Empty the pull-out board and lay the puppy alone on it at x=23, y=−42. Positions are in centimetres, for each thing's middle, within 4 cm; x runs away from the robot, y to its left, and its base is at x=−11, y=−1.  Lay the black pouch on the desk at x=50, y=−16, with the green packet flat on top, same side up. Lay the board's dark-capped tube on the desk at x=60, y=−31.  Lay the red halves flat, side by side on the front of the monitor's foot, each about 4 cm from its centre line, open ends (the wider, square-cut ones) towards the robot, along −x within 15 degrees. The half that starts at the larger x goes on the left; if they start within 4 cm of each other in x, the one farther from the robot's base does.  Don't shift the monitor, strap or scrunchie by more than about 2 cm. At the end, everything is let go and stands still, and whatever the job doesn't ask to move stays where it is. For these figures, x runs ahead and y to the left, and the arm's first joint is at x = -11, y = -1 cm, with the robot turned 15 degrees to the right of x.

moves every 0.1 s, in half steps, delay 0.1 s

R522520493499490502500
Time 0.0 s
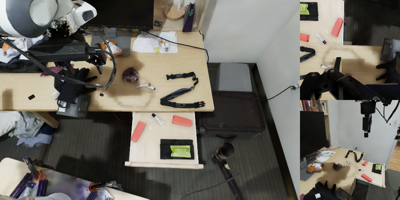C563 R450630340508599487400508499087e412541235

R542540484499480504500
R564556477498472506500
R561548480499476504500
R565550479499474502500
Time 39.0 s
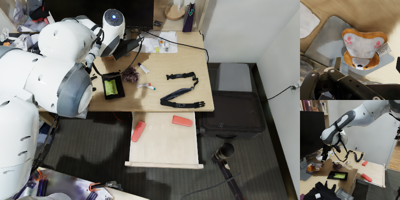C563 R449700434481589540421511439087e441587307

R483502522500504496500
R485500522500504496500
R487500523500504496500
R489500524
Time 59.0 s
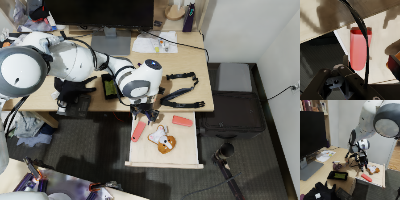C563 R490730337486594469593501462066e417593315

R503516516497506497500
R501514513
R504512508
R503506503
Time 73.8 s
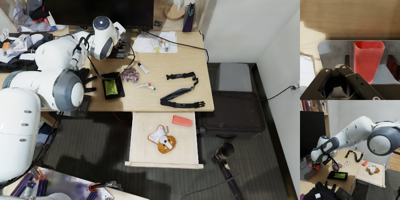C563 R448725450499592538400500499061e424619320

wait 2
R502476490
R501454479
R519424456502500501460
R535402430504500501460
R549416409504500501460
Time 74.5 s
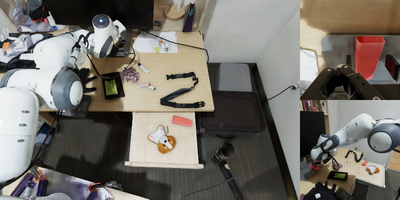C563 R450721449500592540400501499052e425615319

R553438392503500503460
R549462384503500503465
R527480403503500503475
R527488405504498501486
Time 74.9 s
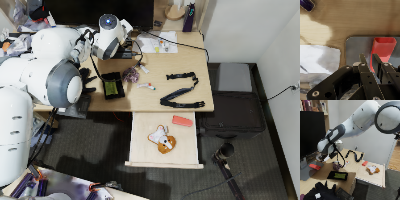C563 R460712440500591542400500499011e431600315

R528488408
R538488403506500502500
R530486419
R533484416506500502500
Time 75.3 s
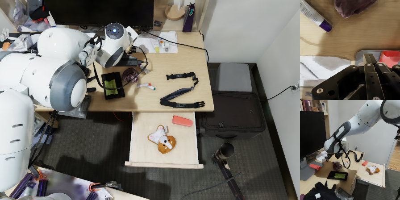C563 R467713430499590543400500499002e436593311

R536482413
R541482406506500500498
R531482422
R532484418504500500498
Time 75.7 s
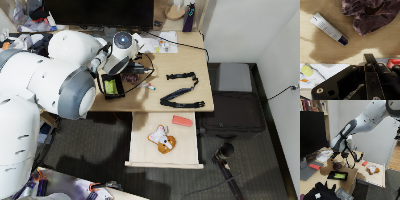C563 R475713421498589545400499499002e444589306

R533484416505500498498
R540484408507500498498
R531486422
R534486419
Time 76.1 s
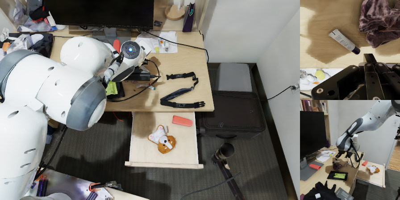C563 R482712412498588548400499498002e451586301

R537484418505500498498
R542484411505500498498
R530486424
R534486419503500497498
